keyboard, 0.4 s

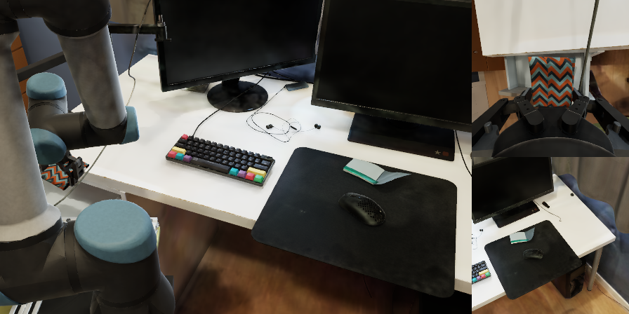R -450 724 889, -19 97 17, 89 24 -38, 78. Camera 785, 0 60 80, 100 0 0

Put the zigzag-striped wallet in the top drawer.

> a25 f52 w11 k1 j1 x15
